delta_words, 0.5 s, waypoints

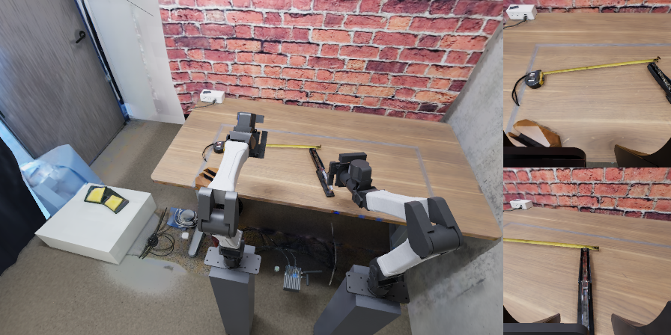R 344 826 733, -12 34 93, 99 3 12, 67. L -8 726 754, 14 67 73, 98 1 -19, 73. Camera 946, 0 73 68, 100 0 0

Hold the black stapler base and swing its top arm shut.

R left 3 down 42 near 8 tipnear 4 ccw 1 tipright 2 close 1 L right 0
